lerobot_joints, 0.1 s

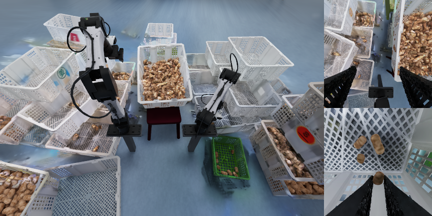R joints -37 146 50 5 -2 45, 216 -391 84, -1 2 -100, -99 -13 0, 24. L joints 13 78 100 -85 7 10, 276 275 619, 47 -2 -88, 1 -100 2, 94. Camera -404 7 1039, 62 -1 -78, 0 -100 1
{"right_j1.pos": -36.8, "right_j2.pos": 146.2, "right_j3.pos": 50.4, "right_j4.pos": 4.8, "right_j5.pos": -1.7, "right_j6.pos": 45.4, "right_grip.pos": 26, "left_j1.pos": 12.8, "left_j2.pos": 77.7, "left_j3.pos": 100.0, "left_j4.pos": -85.0, "left_j5.pos": 7.1, "left_j6.pos": 9.9, "left_grip.pos": 100}

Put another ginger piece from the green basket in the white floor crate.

{"right_j1.pos": -36.0, "right_j2.pos": 149.5, "right_j3.pos": 53.0, "right_j4.pos": 6.9, "right_j5.pos": -0.8, "right_j6.pos": 46.2, "right_grip.pos": 20, "left_j1.pos": 12.8, "left_j2.pos": 77.7, "left_j3.pos": 100.0, "left_j4.pos": -85.0, "left_j5.pos": 7.1, "left_j6.pos": 9.9, "left_grip.pos": 100}
